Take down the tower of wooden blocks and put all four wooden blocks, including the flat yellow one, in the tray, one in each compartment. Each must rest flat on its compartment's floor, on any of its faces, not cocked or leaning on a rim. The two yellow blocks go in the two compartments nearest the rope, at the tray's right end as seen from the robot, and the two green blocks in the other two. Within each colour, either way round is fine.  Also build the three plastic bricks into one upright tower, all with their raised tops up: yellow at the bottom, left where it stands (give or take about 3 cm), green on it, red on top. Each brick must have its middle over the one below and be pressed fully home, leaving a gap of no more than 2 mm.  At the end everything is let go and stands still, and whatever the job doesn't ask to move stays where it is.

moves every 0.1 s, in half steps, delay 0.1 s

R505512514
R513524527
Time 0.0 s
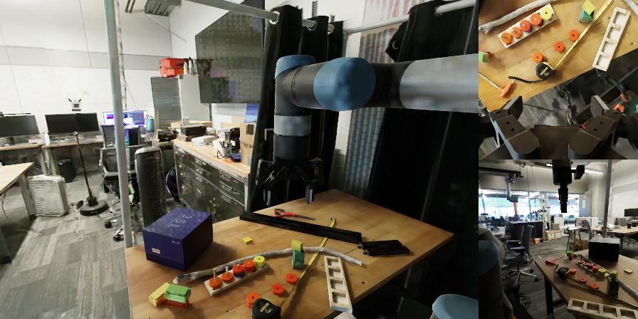C514 R524557374499600502600501507085

R525550555500514500500
R538574580498524500500
R548598603498542500500
R555614619496554500500
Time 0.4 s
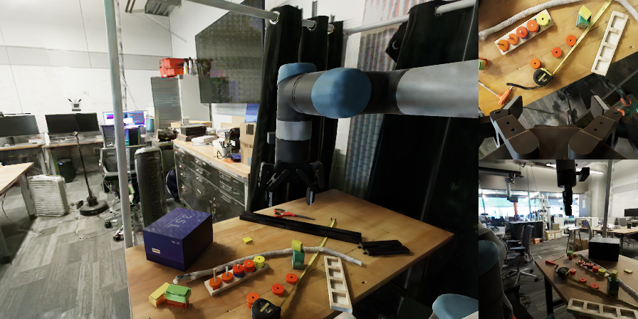C514 R526560379498600502600501504085

R561624628496564500464
R565630634496568500464
R565632636496572500464
R567634636496572500490
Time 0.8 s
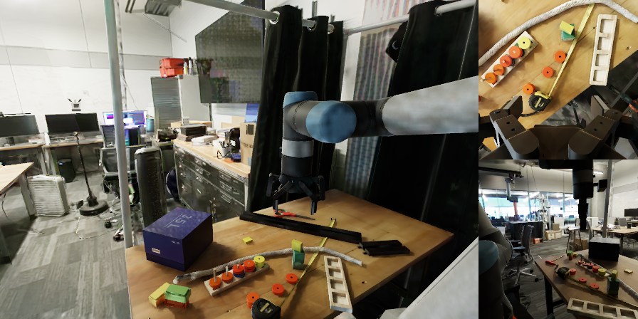C514 R533574396499600502598501478081

R563630630496568500473
R561626622496564500487
R552618603496550500500
R545610585496536500500
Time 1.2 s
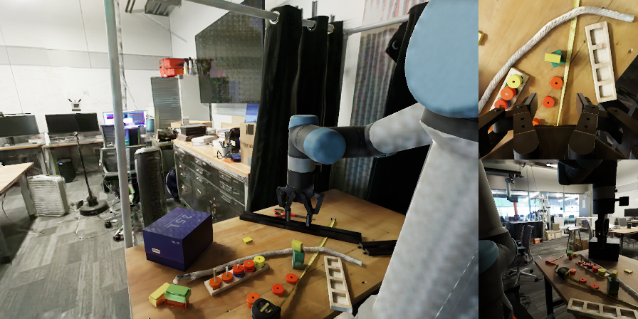C514 R540589412499600501588501452049

R533590558496522498500
R524574537498512498500
R515558519498506498500
R510546507
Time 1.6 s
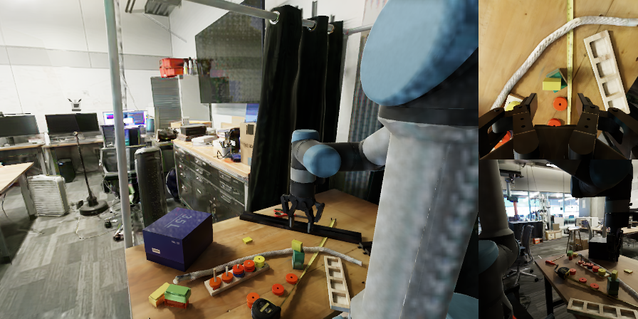C514 R544599421500600501582501442050

R506532500
R504522496
R502516496
R502512494
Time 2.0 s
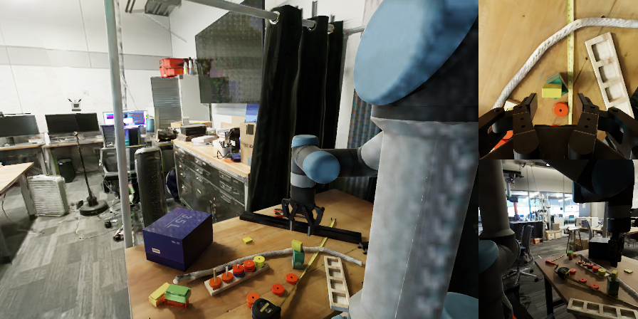C514 R545603422500600501581501442050

R502510494
R502508494
R502506496
R502502498
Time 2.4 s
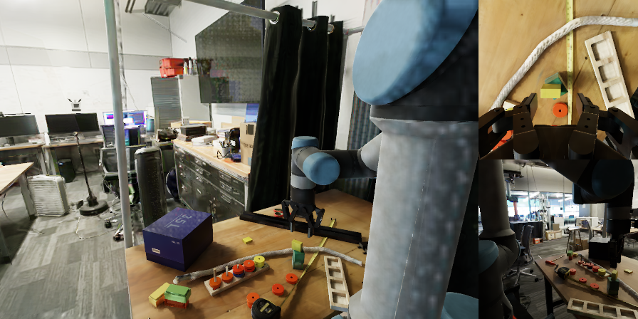C514 R545604422500600501581500441050

hold
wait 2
R492508506500504502500
R483518511500506502500
R483538513500508502500
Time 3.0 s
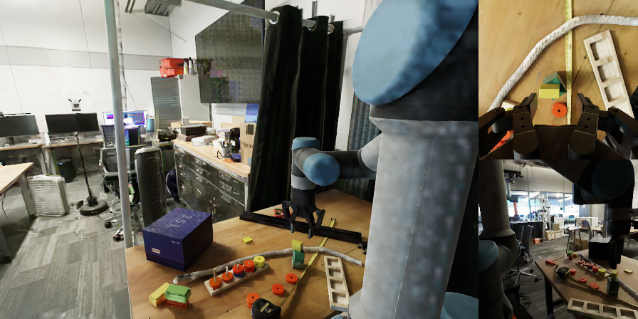C514 R545605421500600500581500441050

R483554511500510502500
R487554509500506502500
R490550505
R492536502
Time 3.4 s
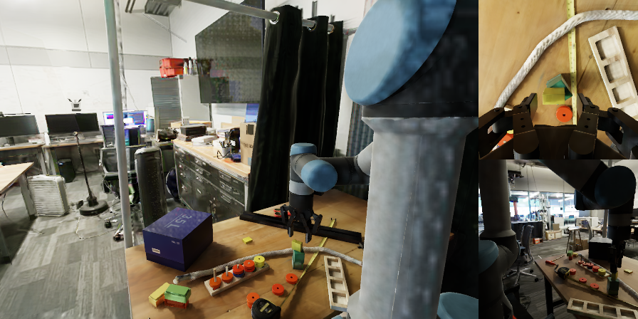C514 R544610423500600500578500438050

R494522502
R494512500500500500460
R494506500500500500460
R494502500500500500460
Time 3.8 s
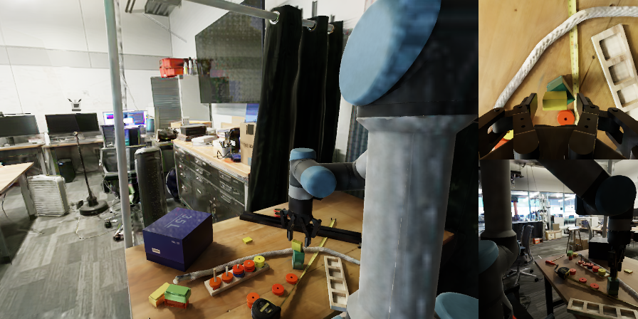C514 R543613423499600500578500437050

R496502500
R496500500500500500460
R498500500500500500471
R502482498500500500471
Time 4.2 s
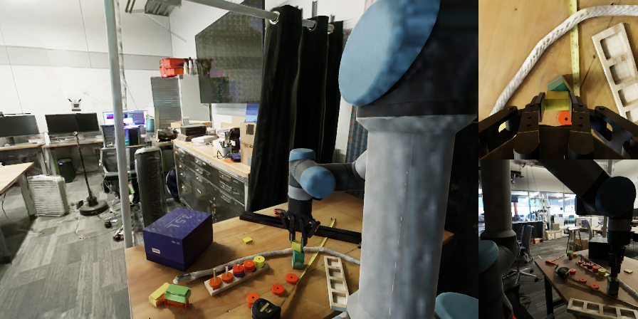C514 R543614423499600499578500437029

R504466496500500500471
R537464478500490500490
R570468464502480500490
R605488448502462500490
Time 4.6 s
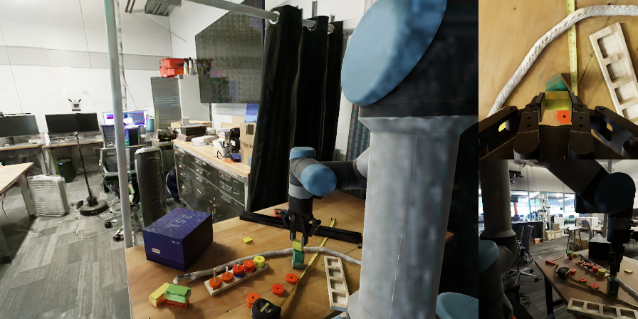C514 R544612422499600499579500438029

R630510435502448500490
R634528431502442500490
R634538431502440500490
R616544440502450500490
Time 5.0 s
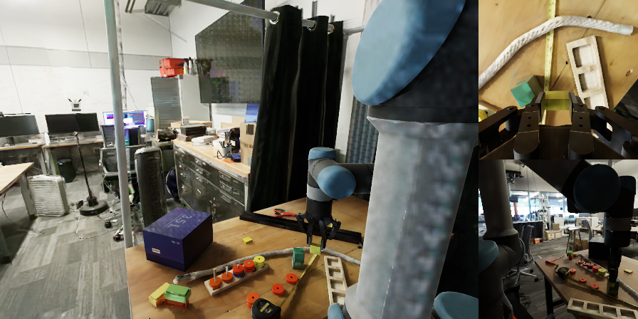C514 R558612415499600499589500454029

R599548447502462500490
R570544462500476500490
R547538475500486500490
R529530486500492500490
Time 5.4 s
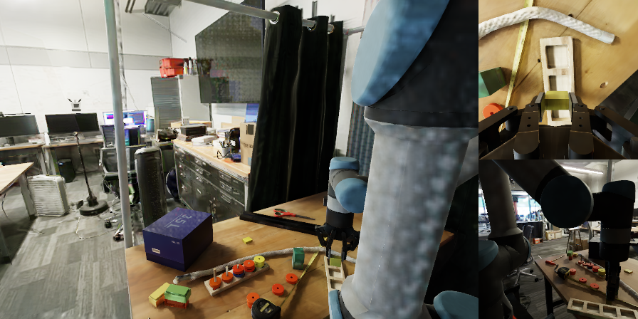C514 R570618408499600499595501470029

R516526493
R510518497
R506512498
R504506500
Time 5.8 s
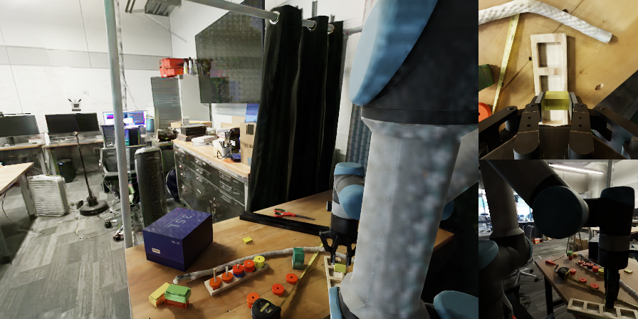C514 R572621407499600499596501473029

R504502500
hold
hold
hold
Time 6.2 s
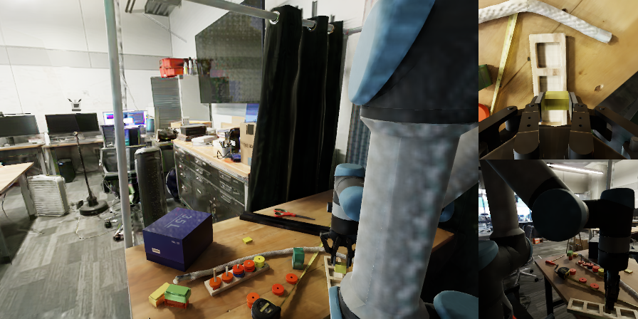C514 R573622407499600499596501473029

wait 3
R494500506
R489500511502498498490
R485500517502496498490
R483500523502492498490
R485508521502494498490
R487514517
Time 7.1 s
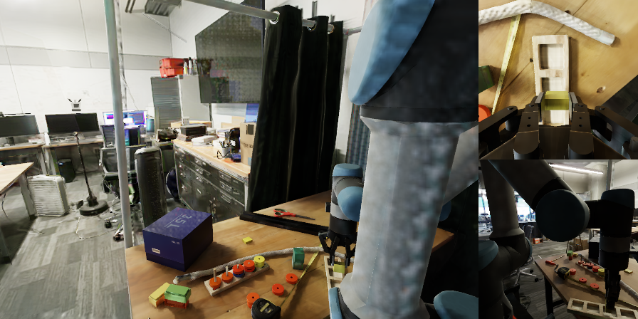C514 R572622408500600499597500474029

R491520514
R493526510
R496526508
R498528504
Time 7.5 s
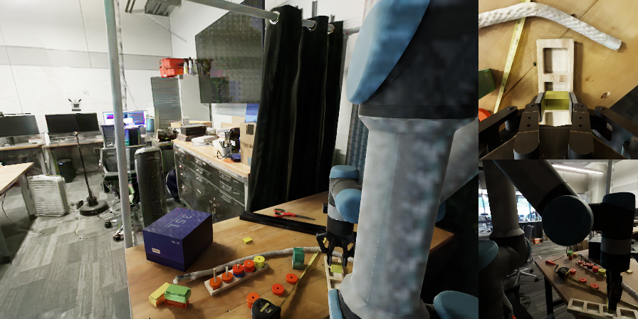C514 R571624410500600500597500475029

R498522502
R498516500
R496510500500498500514
R496506500500498500514
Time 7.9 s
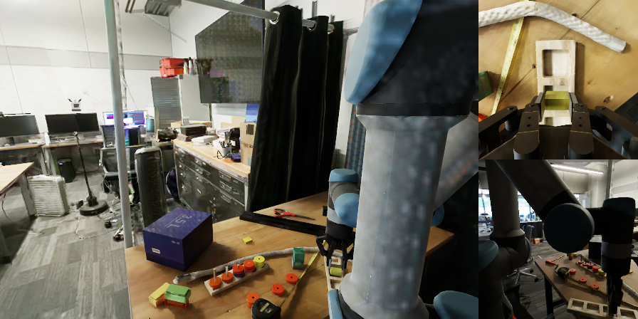C514 R571627410500600500597500475029

R496504500500498500514
R498502500500500500514
R496480500500500500514
R492460502
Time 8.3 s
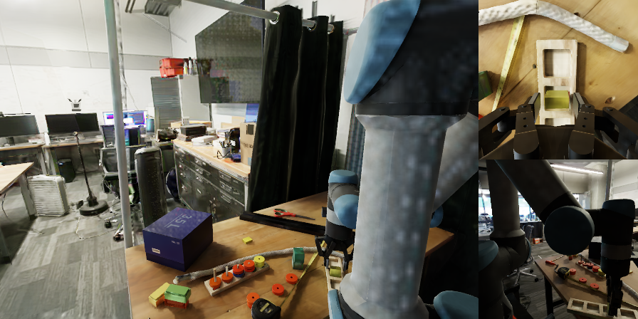C514 R570628410500600500597500476042

R461432516500494500500
R430410532500486500500
R395404546502478500506
R371404557502470500506
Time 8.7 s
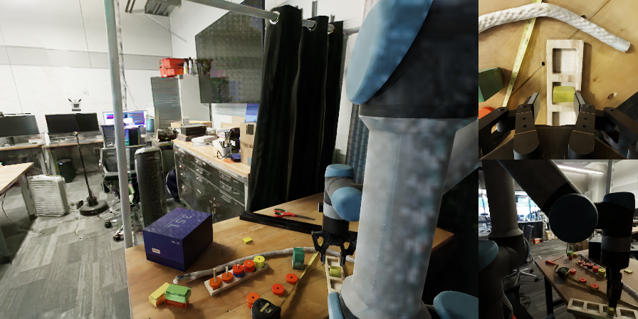C514 R568623411500600499597500477043

R369420557502472500506
R373436555502476500506
R399464542502484500500
R426486532502490500500
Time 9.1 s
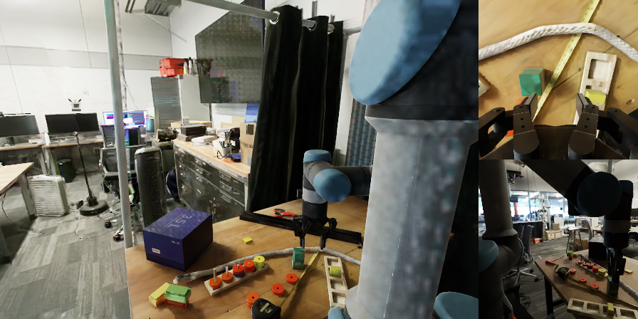C514 R551613417500600500599500490049

R455502522
R473510515
R487508509
R494504508
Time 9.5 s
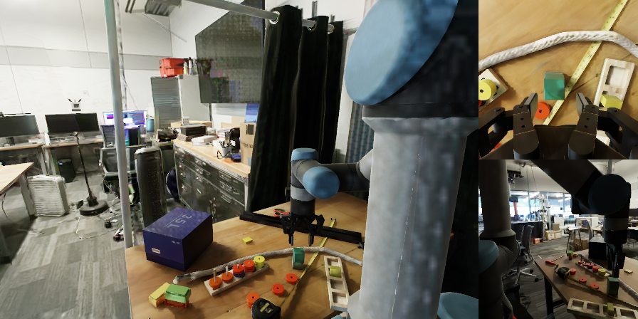C514 R544613420500600500600500493049

R498500506
R500498506
R500496504
R500496504
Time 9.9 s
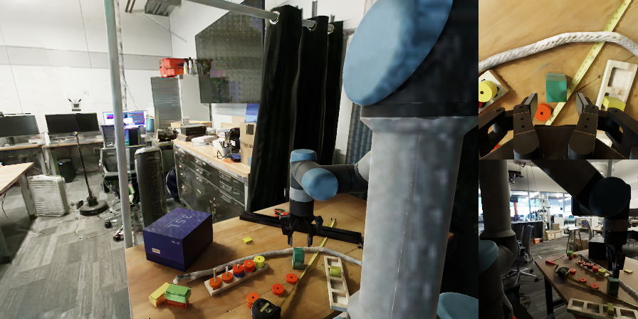C514 R544614421500600500600500493049

R500496504
R500496504
R500496502
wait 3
R500512500
R500524500
R500544500498498500500
R500560498
R500562496
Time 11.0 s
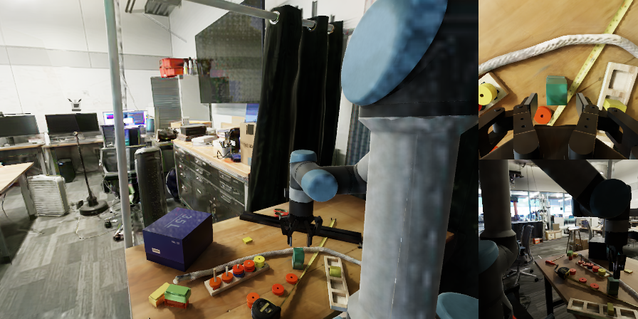C514 R544615421500600501600500493049

R500556496
R500542494
R500530494
R500520494498500502460
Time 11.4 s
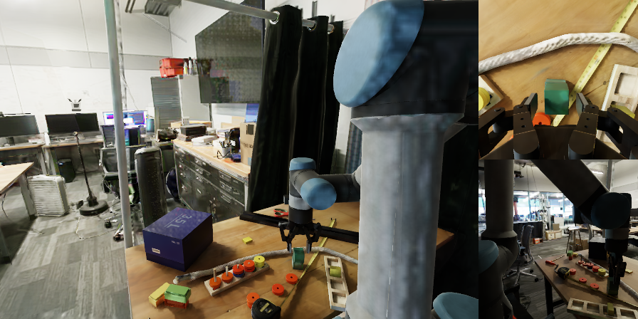C514 R544621422500600500600500493049

R500514494498500502460
R500510494498500500460
R500508494
R500508494498500500460
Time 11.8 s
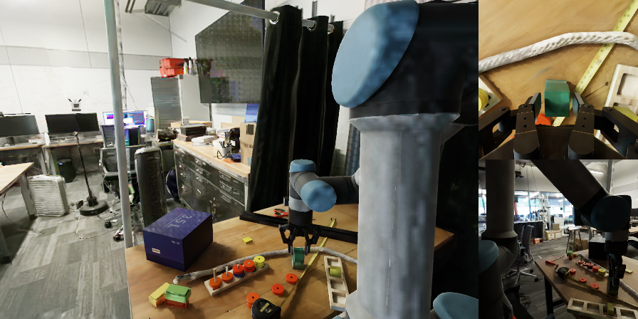C514 R544622422500600500600500494035

R500504494498500500471
R505488486498500500471
R509474480498500500471
R529468444500504500490
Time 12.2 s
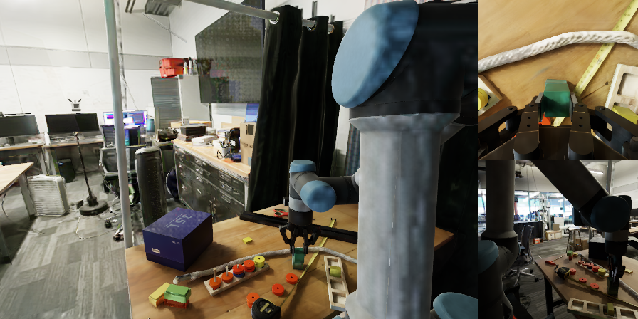C514 R544622421500600500600500494029

R547464412500510500490
R569472376500518500490
R585480348500524500490
R589490341500526500490
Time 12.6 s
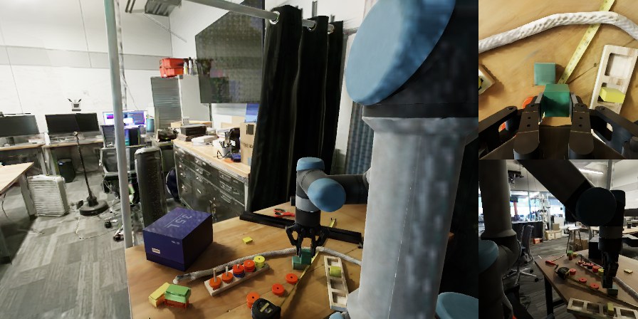C514 R547619414500600499600500491029

R587496341500526500490
R576508360500522500490
R565516379500516500490
R545524412500512500490
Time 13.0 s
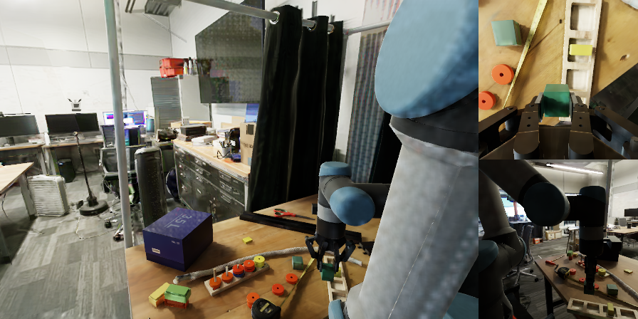C514 R559618394500600499598500480029

R531528440500506500490
R518528463
R511526481
R507518490
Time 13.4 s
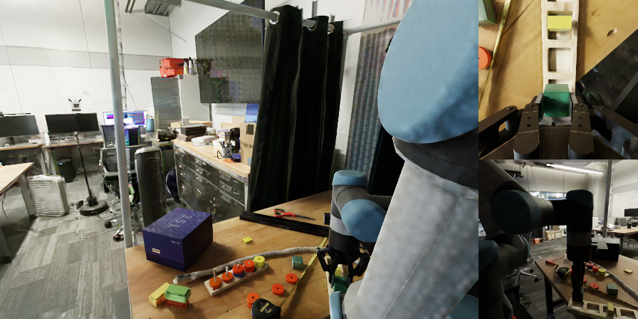C514 R563621385500600499597500476029

R504510496
R502506498
hold
hold
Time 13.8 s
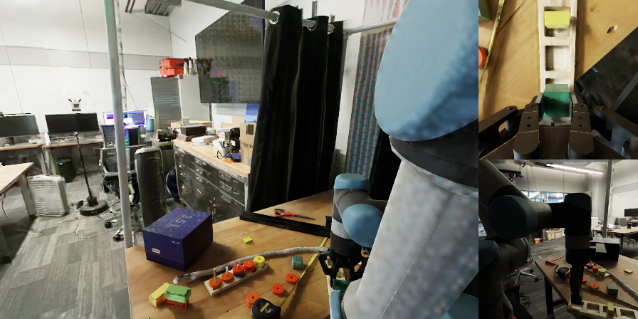C514 R564622384500600499597500476029

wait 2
R500508500
R502516502502500498490
R502524502
R502530502
R500532502
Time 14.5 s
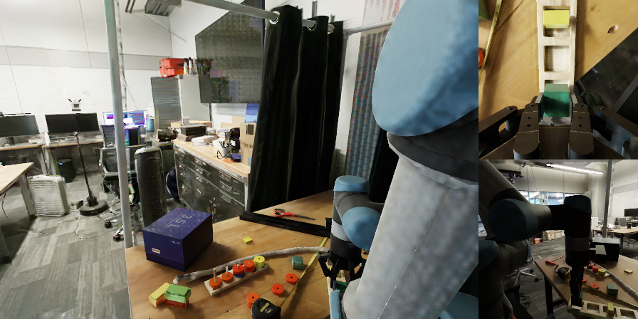C514 R564624384500600500597500476029

R500532500
R498524500
R498516500
R498508500500500500514
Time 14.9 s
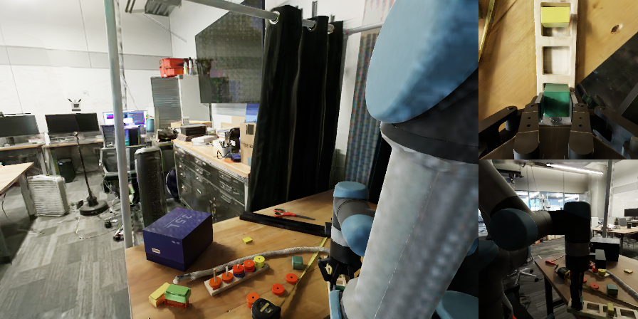C514 R564627385500600500597500476029

R498504500500500500514
R498502500500500500514
R498500500500500500514
R498480500500500500514
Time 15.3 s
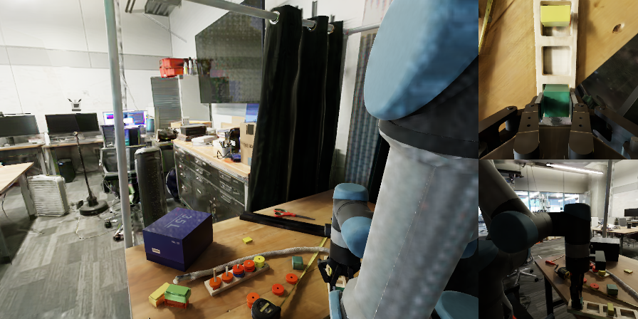C514 R564629385500600500597500476036

R498462502
R480438535500496500500
R464420568500492500500
R440426613502486500508
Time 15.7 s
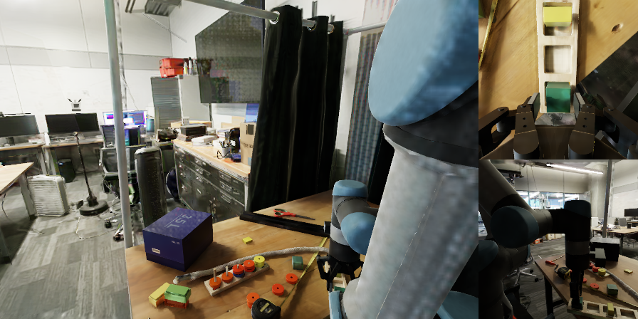C514 R563625385500600500597500477043

R420438646502478500508
R411456663502474500508
R406470669500472500508
R413486651500478500500
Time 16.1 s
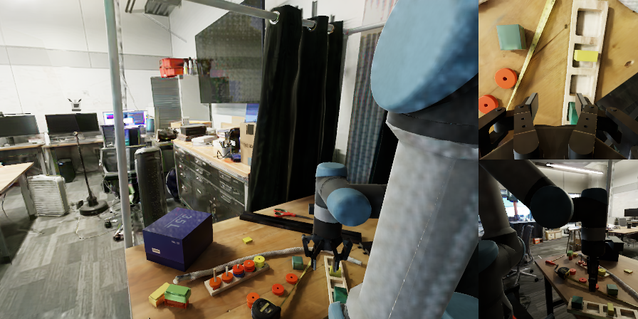C514 R557618398500600500598500483047

R424498634500482500500
R442510599500488500500
R460518572502494500500
R475522545
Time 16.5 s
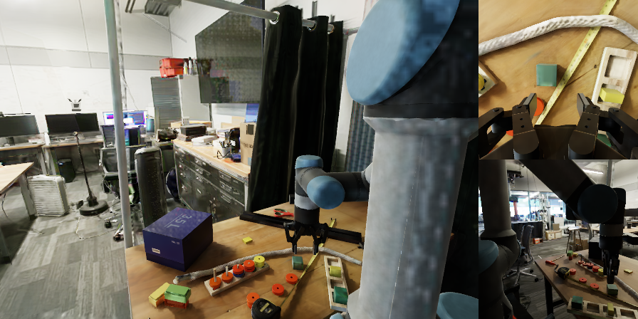C514 R546618416500600500600500492051

R486522527
R493516518
R497508512
R500502508
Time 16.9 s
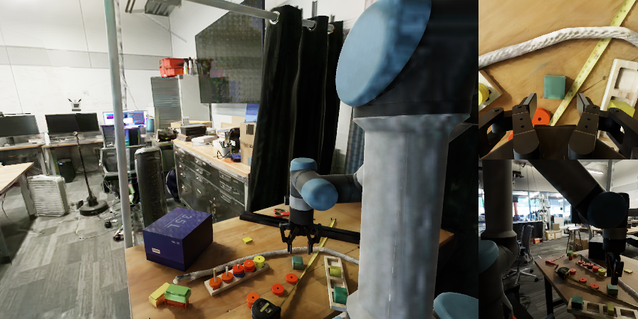C514 R544621420500600500600500493051

R500498506
R500498506
R500496506
R500496504
R500496504
hold
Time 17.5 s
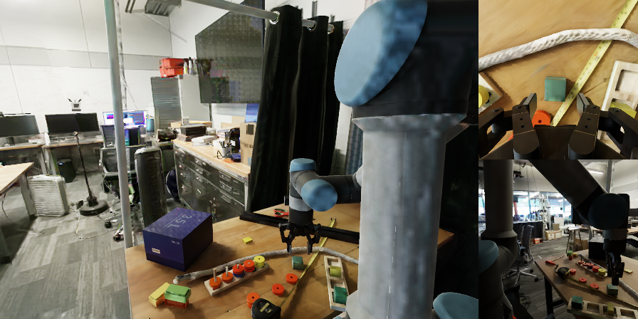C514 R544621420500600500600500493051

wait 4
R498512500498502500500
R496524500498506500500
R496542500498508502500
R496556500498508502500
R496556498498506502500
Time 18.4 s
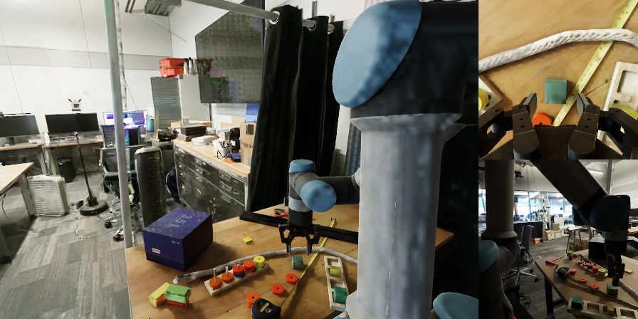C514 R543623421500600500600500491051

R498552496
R498538496
R500526496
R500518496498500500460
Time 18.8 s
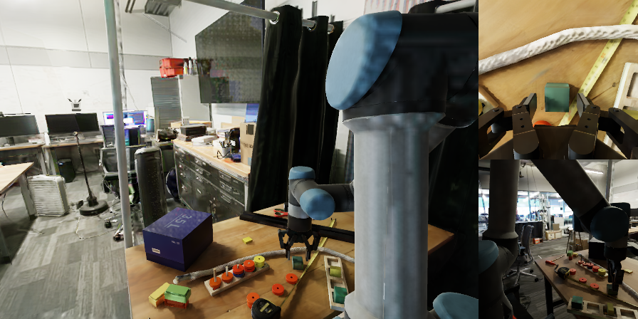C514 R543628421499600500599501489051

R500512494498500500460
R500510494498500500460
R500508494
R500506494500500500460
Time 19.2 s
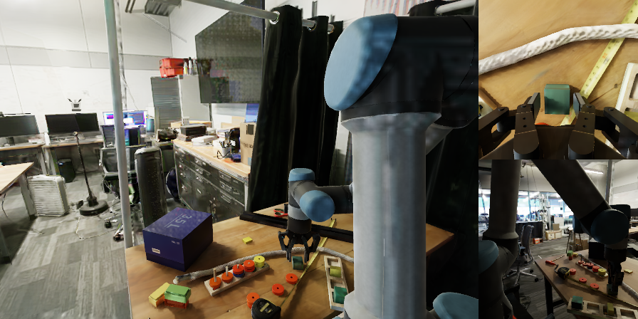C514 R543629421499600500599501489037

R500502494500500500469
R500500494500500500470
R500500494500500500470
R500500494
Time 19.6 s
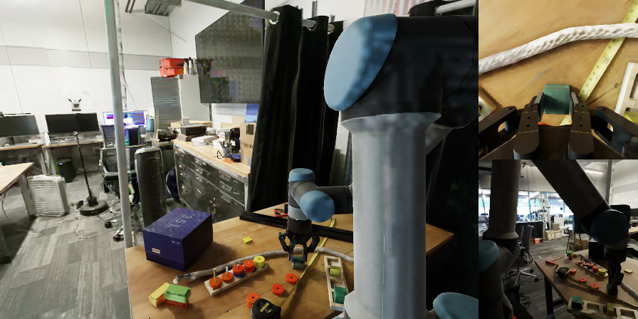C514 R543629421499600500599501489030

R500500494
R500500494
R500500494
R500500494
R500500494
R500500496
R500500496
R502482494
R502464494
R524438473498504500490
R545418454500506500490
R578420422500512500490
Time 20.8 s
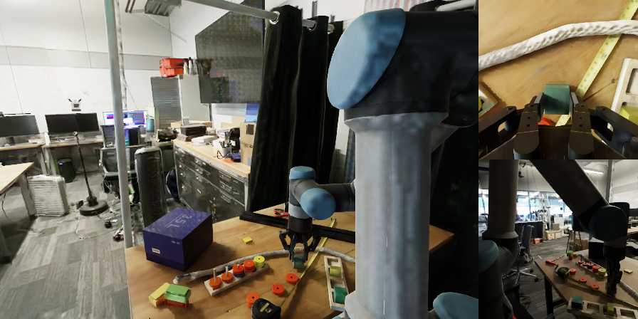C514 R544626420499600499599500489030

R604430394500518500490
R617450382500520500490
R619468376500522500490
R602498396500518500490
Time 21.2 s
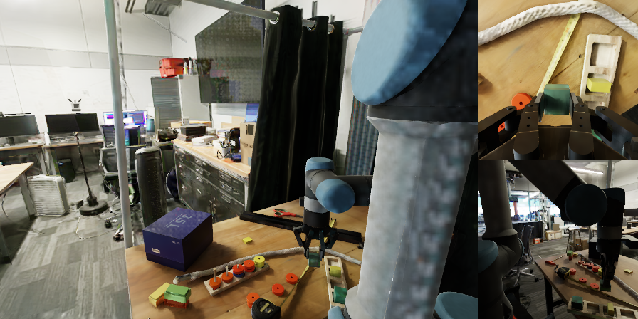C514 R555618409499600499599500483030

R583520412500514500490
R555532441502508498490
R534536462
R519532479
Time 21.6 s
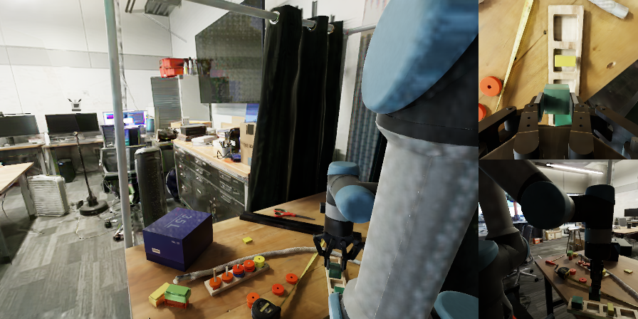C514 R565619398499600499597500477030

R511528489
R506520494
R504512496
R504506498
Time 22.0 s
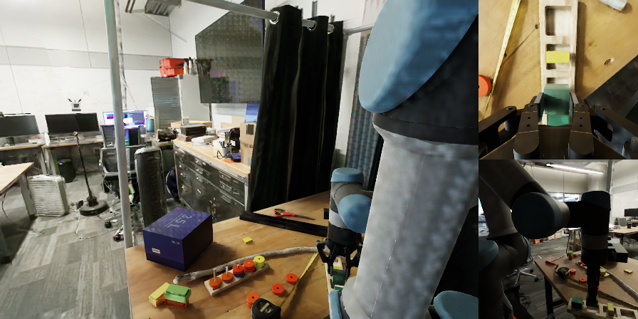C514 R567622396500600500597500476030

R504504498
hold
hold
hold
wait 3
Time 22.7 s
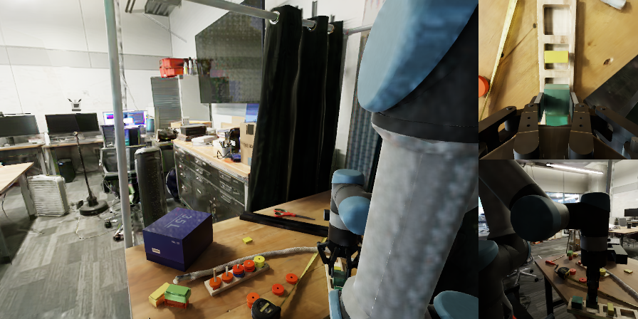C514 R567623396500600500597500476030

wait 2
R500506504
R500514508
R500522508
R500528506
R498530504
R498532502
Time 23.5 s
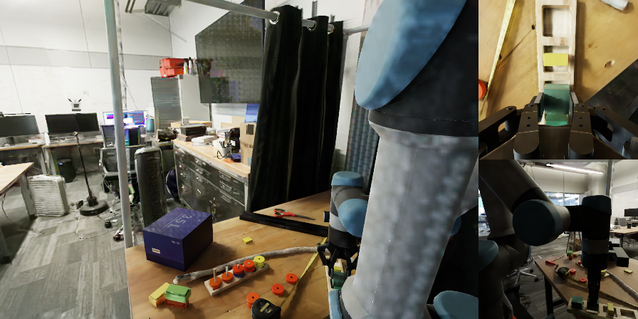C514 R567625397500600500597500476030

R498524500
R498516500
R498510500498500502514
R498504500498500502514
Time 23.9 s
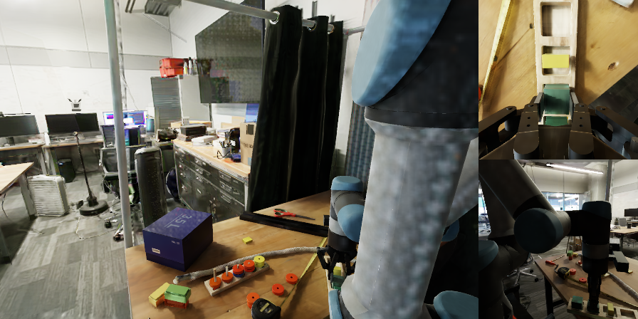C514 R567628397500600500597500476030

R498502500500500502514
R498500500500500500514
R496482504500500500514
R494464506
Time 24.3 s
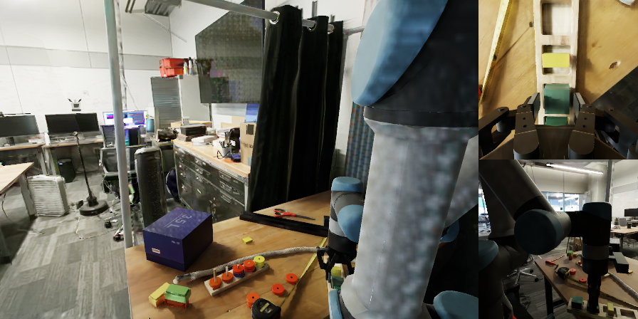C514 R567629397500600499597500476044

R464450532500502500500
R437440559502506500500
R405450589502518500500
R380460611502530500500
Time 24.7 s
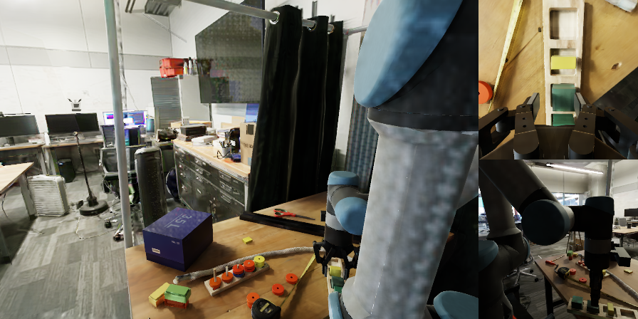C514 R565625398499600499597500476044

R363472625500542500500
R352482632500548500500
R346486636500552500500
R344490638500554500500
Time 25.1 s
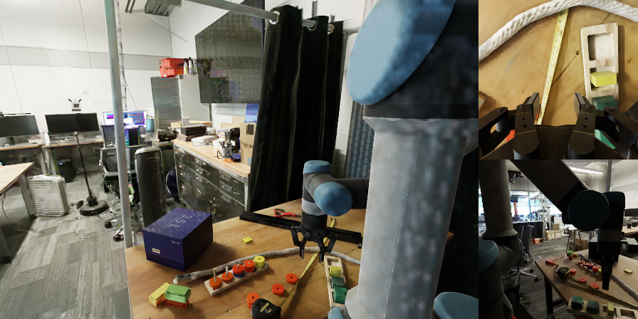C514 R549620414499600499592500460044

R342490637500556500500
R342490637500556500500
R342490635502556500500
R342490635502556500500
